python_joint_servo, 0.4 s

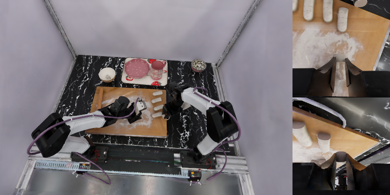R joints 28 96 63 -58 -8 92, 223 -117 76, -6 13 -99, -89 -45 0, 19. L joints -46 75 30 8 19 13, 208 34 87, 31 -76 -56, -93 -38 0, 18. Camera -162 1 934, 51 0 -86, 4 -100 2
right.servo_j([0.491, 1.669, 1.100, -1.010, -0.144, 1.599])
right.gripper.move(0.019)
left.servo_j([-0.794, 1.312, 0.531, 0.138, 0.329, 0.233])
left.gripper.move(0.018)

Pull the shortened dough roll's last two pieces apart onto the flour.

right.servo_j([0.618, 1.820, 1.287, -1.032, -0.144, 1.767])
right.gripper.move(0.000)
left.servo_j([-0.433, 1.383, 0.644, -0.186, 0.769, 0.730])
left.gripper.move(0.000)
